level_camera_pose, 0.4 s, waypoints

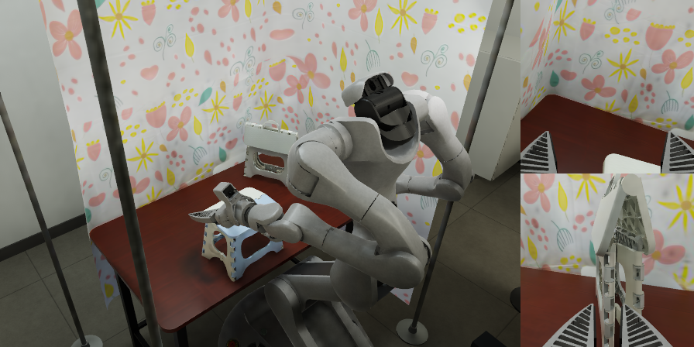R 173 1057 1588, -83 21 51, 52 0 85, 27. L -165 878 1126, -60 37 71, 65 -30 70, 119. Camera 1175, 0 56 83, 100 0 0
R543764647417521551552500585027 L459719531440537571565470570119

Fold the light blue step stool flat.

R541764634412521543544500590087 L461718533438533571574498567033
